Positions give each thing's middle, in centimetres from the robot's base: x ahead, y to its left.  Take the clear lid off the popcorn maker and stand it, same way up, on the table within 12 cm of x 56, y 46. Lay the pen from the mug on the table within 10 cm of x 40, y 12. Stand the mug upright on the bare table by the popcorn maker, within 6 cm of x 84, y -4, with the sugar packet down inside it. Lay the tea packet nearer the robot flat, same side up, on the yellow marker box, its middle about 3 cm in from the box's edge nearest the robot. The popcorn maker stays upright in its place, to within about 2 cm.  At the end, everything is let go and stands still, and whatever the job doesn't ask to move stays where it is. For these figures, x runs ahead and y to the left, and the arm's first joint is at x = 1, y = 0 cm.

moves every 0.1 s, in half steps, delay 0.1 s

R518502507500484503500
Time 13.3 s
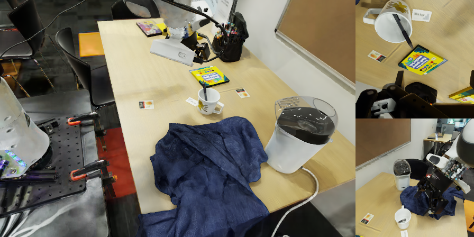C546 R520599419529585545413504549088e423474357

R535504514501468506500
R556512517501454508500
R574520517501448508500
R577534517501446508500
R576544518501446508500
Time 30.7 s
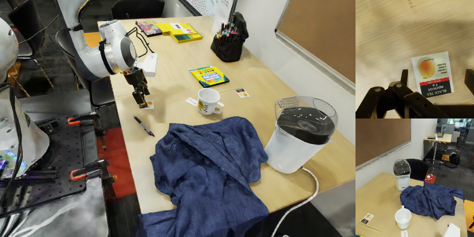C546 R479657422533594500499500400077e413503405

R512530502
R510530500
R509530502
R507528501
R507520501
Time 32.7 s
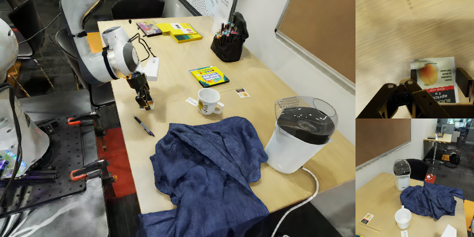C546 R481661422534594500498500400056e414507407

R497508500
R497508500
R497508500
R497508500
R497508500
R497508500
R497508500
R497508500
R497508500
R497508500
R497508500
R497508500
R497508500
R497508500
R497508500
R497508500
R497508500
R497508500
R500486503
R503464503
R515450513
R529434521500496500490
R555436537497492500490
R576444549499490502490
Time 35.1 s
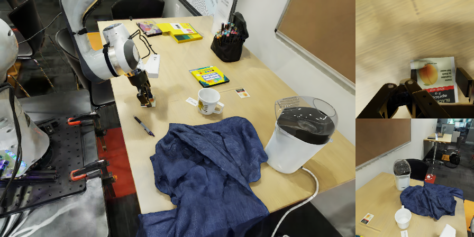C546 R484657426535594500500501400056e417505405

R596456566497488503490
R614464576499486502490
R626468583499484502490
R631470587497482500490
R631474590497482500490
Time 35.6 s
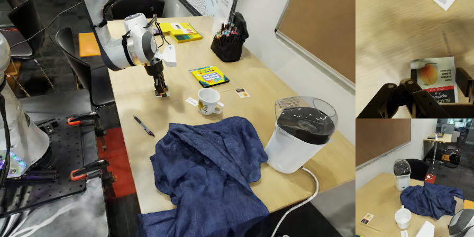C546 R502653440534594504507501400056e431504397

R632480591496482499490
R632488591496484499490
R631494592497484500490
R633496594498484499490
R634496595498484499490
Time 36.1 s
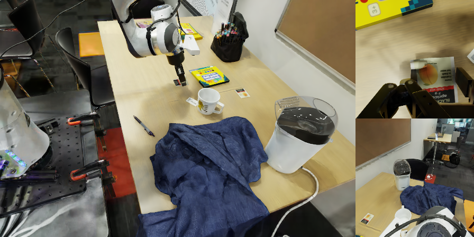C546 R523650458533594507517501402056e446512392

R635496593498486499490
R635496593496486499490
R620498581496488499490
R608498571498488499490
R577500545498492499490
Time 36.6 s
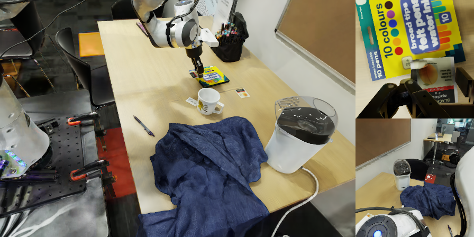C546 R541649472533594509525501403055e454526392

R552500525
R532498508
R523492501
R515488497
R515486494
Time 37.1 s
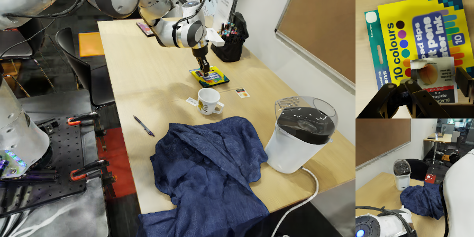C546 R548650477533594510527501404055e457536393

R511488493
R507492495
R501498496
hold
R496502499
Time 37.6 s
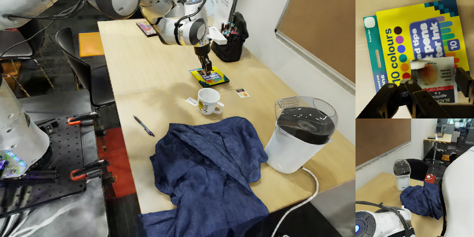C546 R550648476533594509527500404055e457537393

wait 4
R500514500
R503524503
R503530505
R506530508
R510526510
R511522512
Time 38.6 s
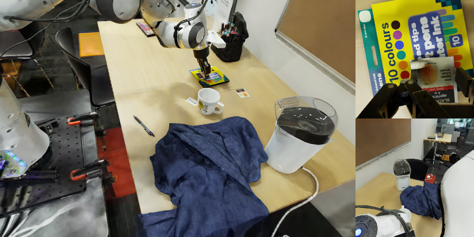C546 R549653476532594509527500404055e457540393

R511516512
R510514513
R508514512
R507512511
R507508511
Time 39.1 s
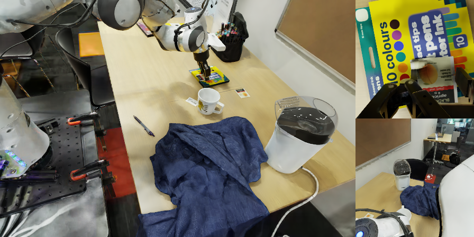C546 R550657476532594509527500404055e458543393

R505504509
R504504508
R502504507
R502504507500500497516
R503504505500500497516
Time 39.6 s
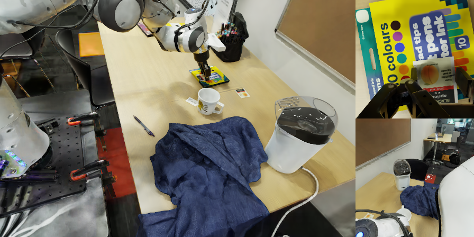C546 R550657477532594510527500404055e458545393

R502504504498500499516
R503502500498500499509
R506498499
R505494497
R504494498
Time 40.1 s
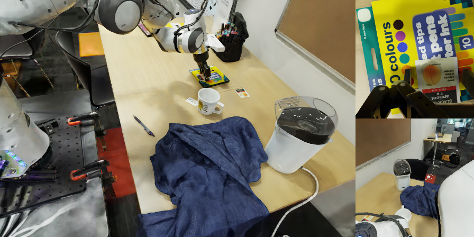C546 R550658478533594509528500404070e457546394

R501496498
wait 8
R498474499
R498450499
R497430497500500500466
R494422495499500502466
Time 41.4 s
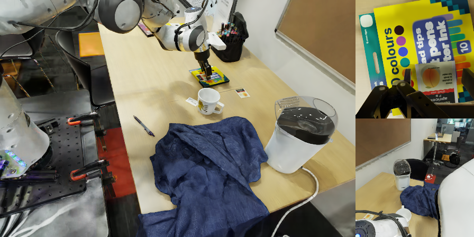C546 R552653479534594510527500404068e457544394

R488442490499500502468
R485466487497500503478
R483486486499500504487
R485498487
R486500489
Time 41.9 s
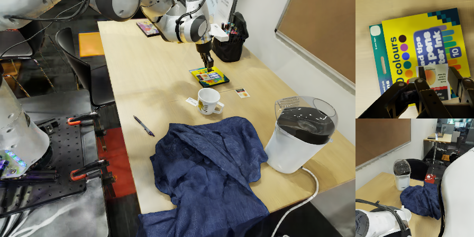C546 R552646479534594509527500404036e457538393

R488498490
R491494492
R495494496
R498494499
hold
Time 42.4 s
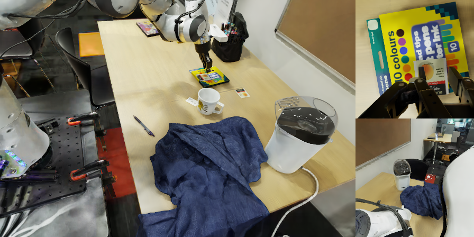C546 R550646477533594508527499404036e456536393

hold
R502504504
R502504504
R503502505
R503502505
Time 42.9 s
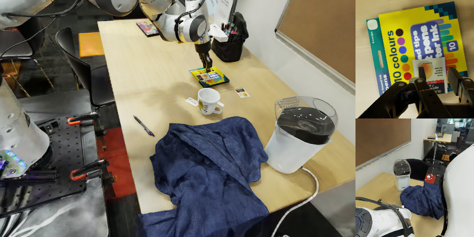C546 R550646477532594509527500404036e457535392

R502502504
R503502503
R503502503
R503502503
R504506493499502502500e503504497
R500514466498510506500e514496483
R490524430494520513500e527482460
R479528390489530520500e542464436
R468516362487536523500e551444410
R457490351486540520500e550424389
